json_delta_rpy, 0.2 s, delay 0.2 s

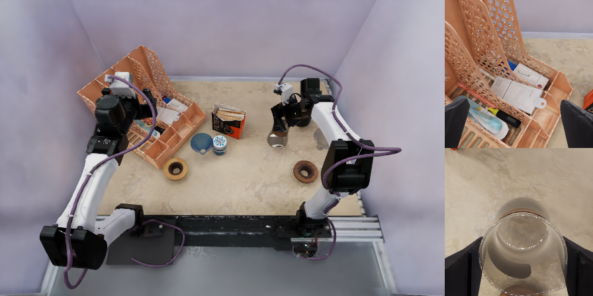R 385 -243 147, 43 40 -81, 61 -79 -7, 71. L 356 273 317, 98 -8 -20, -6 -100 7, 91. Camera -187 4 955, 49 -1 -87, 0 -100 1

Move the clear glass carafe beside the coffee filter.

{"right": {"position": {"x": 12.4, "y": 4.9, "z": -0.5}, "rotation": {"roll": -0.2, "pitch": 0.2, "yaw": -8.5}, "grip": 0.55}}
